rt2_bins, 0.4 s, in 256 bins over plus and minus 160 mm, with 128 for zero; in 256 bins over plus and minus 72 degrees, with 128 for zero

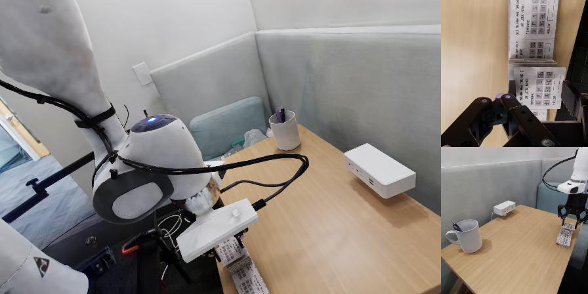R 341 -19 60, -1 1 -100, -100 -1 1, 54. Camera 379 -370 503, 11 87 -49, 87 -32 -37

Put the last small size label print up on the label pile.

0 128 128 128 128 128 128 145
